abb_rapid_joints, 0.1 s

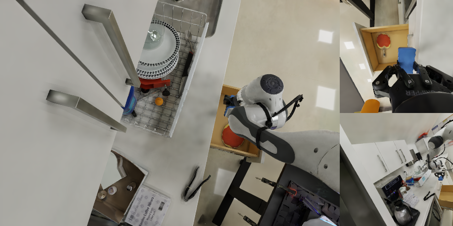R joints -10 39 -22 -110 25 148 31, 535 -325 36, 3 -1 -100, 98 17 3, 47. Camera 688 9 938, 10 -18 -98, -87 -50 0
MoveAbsJ [-9.8,38.7,-21.8,-110.3,25.0,147.9,31.0], vmax, fine, tool0;
g_MoveTo 47.3;

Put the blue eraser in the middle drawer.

MoveAbsJ [-11.0,35.3,-22.6,-118.7,29.2,153.4,32.7], vmax, fine, tool0;
g_MoveTo 7.9;
